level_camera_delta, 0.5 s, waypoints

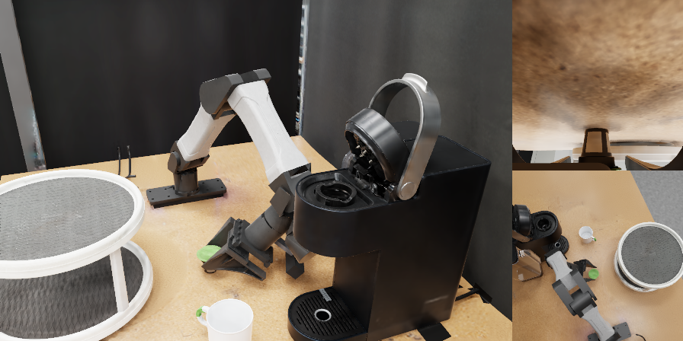R -84 563 739, -65 76 3, -4 1 -100, 63. Camera 603, 1 45 89, 100 -1 0

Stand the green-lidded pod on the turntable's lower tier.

R500500500500500500476
